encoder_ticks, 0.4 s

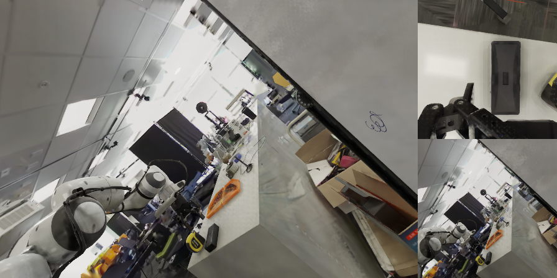R joints 20 32 28 -85 -13 99 9, 466 424 103, -19 -16 -97, -63 77 0, 88. Camera 294 -439 383, 55 83 -7, 52 -41 -75
2281,2415,2364,1085,1903,3171,2151,88

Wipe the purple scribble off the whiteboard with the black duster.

2299,2464,2362,1161,1888,3129,2138,88
